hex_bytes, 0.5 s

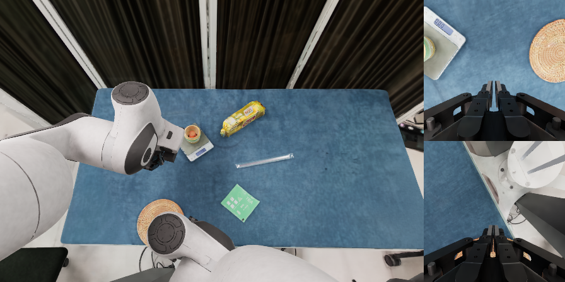R -85 790 24, 0 100 0, -48 0 -88, 1. L -165 717 251, -2 100 -7, -27 -7 -96, 6. Camera 843, -1 92 40, 100 1 0

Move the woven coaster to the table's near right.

800800800800800800FFD6C9B7D8797E680199CFFF
